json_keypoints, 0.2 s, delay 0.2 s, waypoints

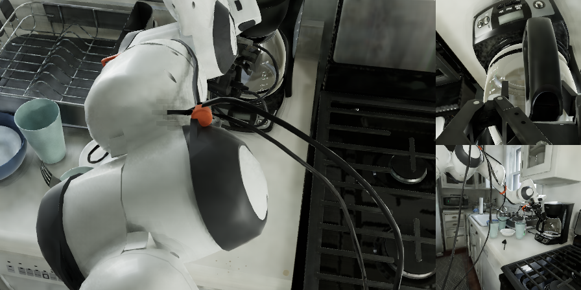R 772 -306 156, 28 -39 -88, 78 63 -3, 58. Camera 3 9 906, 60 -21 -77, -35 -94 -2
{"arm": {"points": [738.2, -259.1, 261.5, 741.4, -330.8, 157.7, 801.8, -282.2, 155.1]}}

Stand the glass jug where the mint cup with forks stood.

{"arm": {"points": [742.7, -262.3, 260.1, 767.0, -315.7, 154.1, 792.4, -293.8, 154.2]}}
